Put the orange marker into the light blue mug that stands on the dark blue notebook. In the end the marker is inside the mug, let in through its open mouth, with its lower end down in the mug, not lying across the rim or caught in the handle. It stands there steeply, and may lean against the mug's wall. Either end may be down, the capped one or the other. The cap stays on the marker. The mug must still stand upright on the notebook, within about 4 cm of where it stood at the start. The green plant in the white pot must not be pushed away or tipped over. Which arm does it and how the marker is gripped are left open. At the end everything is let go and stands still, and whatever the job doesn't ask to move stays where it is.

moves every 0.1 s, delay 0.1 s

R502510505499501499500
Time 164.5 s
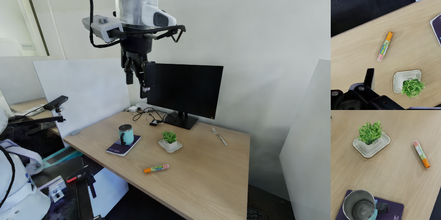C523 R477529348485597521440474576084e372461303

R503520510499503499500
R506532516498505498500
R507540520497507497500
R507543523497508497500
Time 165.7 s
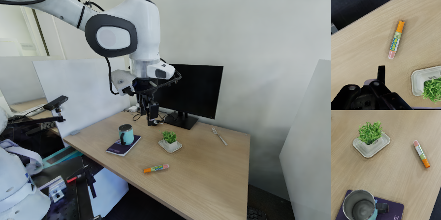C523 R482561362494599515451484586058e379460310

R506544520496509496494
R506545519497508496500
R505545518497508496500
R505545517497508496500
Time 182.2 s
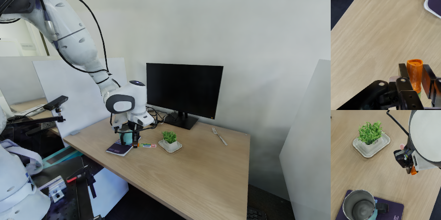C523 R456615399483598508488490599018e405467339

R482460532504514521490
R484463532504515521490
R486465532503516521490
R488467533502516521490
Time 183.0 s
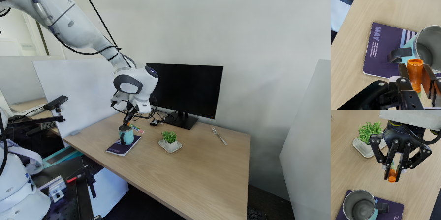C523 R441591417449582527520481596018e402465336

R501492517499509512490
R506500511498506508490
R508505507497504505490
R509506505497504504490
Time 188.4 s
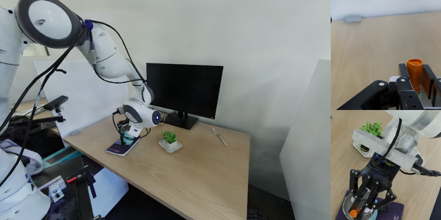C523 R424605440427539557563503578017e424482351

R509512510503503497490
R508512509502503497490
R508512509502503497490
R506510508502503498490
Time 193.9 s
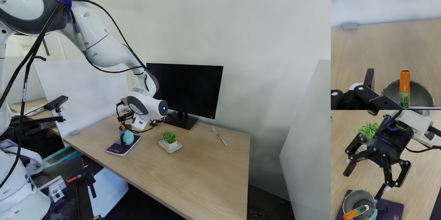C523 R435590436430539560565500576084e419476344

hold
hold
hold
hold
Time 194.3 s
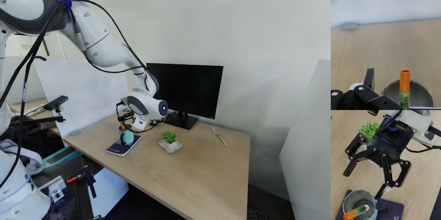C523 R435590436430539560565500576084e419476344

hold
hold
hold
hold
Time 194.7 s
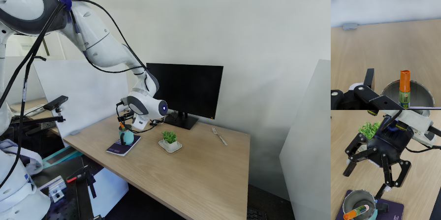C523 R435590436430539560565500576084e419476344

done
